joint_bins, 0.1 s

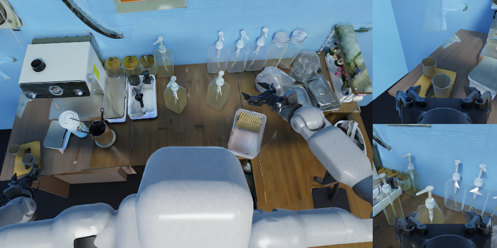R joints 46 4 -92 106 81 -15 -12, 578 -284 317, 72 48 -50, 56 -83 0, 89. L joints 26 17 73 -98 -111 -34 -9, 265 720 139, 69 47 -54, 56 -83 0, 89. Camera -15 -36 1276, 40 2 -91, 1 -100 -2

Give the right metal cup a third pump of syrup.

done
